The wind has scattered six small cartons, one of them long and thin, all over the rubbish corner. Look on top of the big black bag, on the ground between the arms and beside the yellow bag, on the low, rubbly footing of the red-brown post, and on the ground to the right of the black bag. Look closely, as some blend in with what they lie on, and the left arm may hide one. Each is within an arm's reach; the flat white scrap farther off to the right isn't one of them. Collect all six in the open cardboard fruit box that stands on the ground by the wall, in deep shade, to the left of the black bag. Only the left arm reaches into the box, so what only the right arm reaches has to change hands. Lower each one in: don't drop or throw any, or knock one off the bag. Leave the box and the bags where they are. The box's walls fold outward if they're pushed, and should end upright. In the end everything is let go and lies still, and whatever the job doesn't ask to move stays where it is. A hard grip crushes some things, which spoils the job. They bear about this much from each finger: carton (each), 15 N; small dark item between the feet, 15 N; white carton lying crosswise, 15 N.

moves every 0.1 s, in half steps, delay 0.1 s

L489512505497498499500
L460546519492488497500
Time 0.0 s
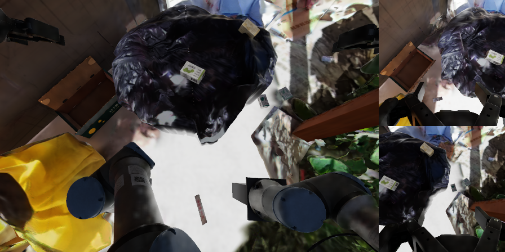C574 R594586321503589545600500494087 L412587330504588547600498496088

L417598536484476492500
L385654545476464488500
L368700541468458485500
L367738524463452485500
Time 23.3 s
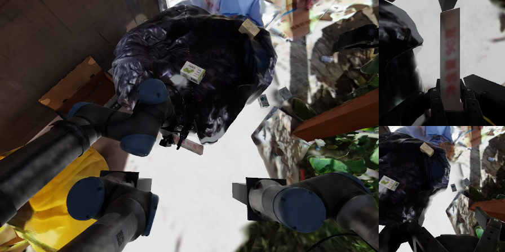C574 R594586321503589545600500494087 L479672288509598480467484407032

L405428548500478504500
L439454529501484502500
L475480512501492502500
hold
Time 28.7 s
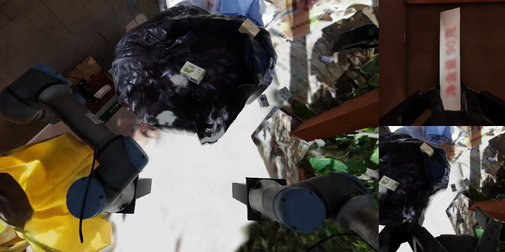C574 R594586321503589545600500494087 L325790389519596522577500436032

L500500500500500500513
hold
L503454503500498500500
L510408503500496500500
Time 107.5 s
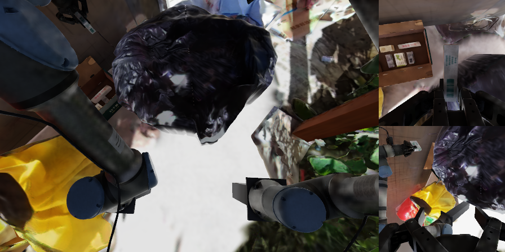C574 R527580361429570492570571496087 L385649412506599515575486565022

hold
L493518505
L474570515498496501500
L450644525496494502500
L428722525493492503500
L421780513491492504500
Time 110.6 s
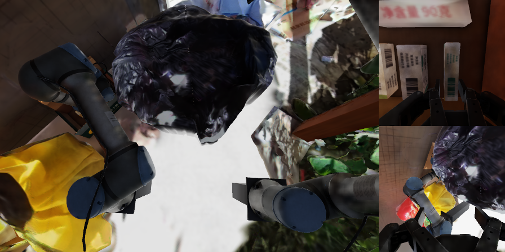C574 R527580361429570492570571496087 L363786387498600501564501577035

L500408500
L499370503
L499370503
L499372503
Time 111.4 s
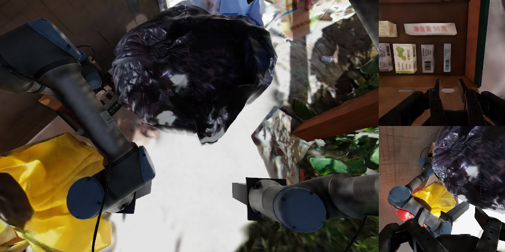C574 R527580361429570492570571496087 L363744387498600501564501577035

L499372503
L500370500502500499540
L500372500502500499540
L498372501500500500540
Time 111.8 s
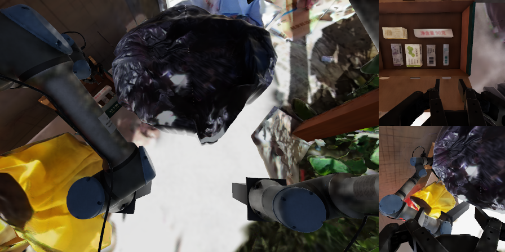C574 R527580361429570492570571496087 L364718387499600501564500577053

L496372502500500500540
L496416502500500500529
L499462503500500500517
L496498502500500500505
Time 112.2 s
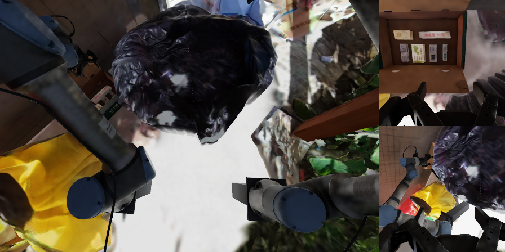C574 R527580361429570492570571496087 L363705388499600501564500576088

hold
hold
hold
hold
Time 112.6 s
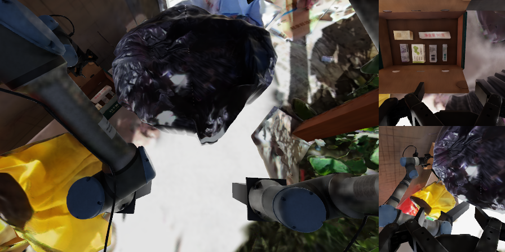C574 R527580361429570492570571496087 L363705388499600501564500576088

hold
hold
hold
hold
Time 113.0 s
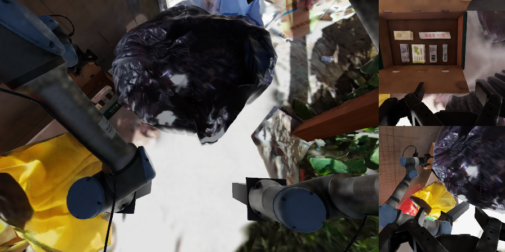C574 R527580361429570492570571496087 L363705388499600501564500576088

hold
hold
hold
hold
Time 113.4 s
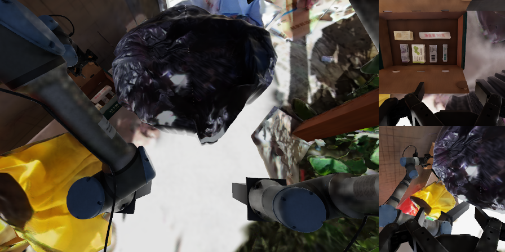C574 R527580361429570492570571496087 L363705388499600501564500576088

hold
hold
hold
hold
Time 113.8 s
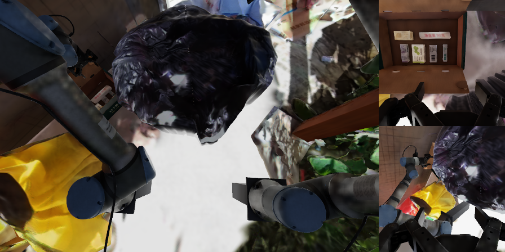C574 R527580361429570492570571496087 L363705388499600501564500576088

done
